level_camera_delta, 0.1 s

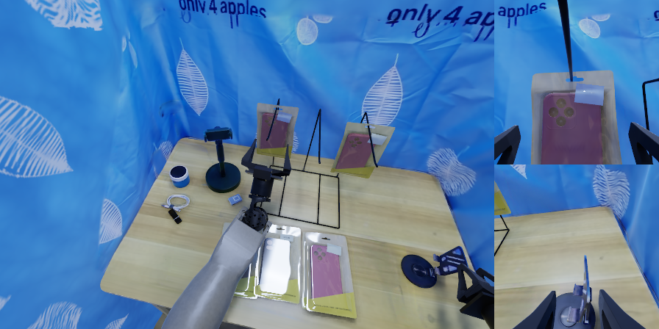R 495 559 175, 20 32 93, 96 12 -25, 35. L 68 484 493, 22 -57 79, 97 2 -25, 89. Base. Camera 708, 0 75 66, 100 0 0

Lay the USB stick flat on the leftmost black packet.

R500500500500500500501 L493498473492500502501 B500500500
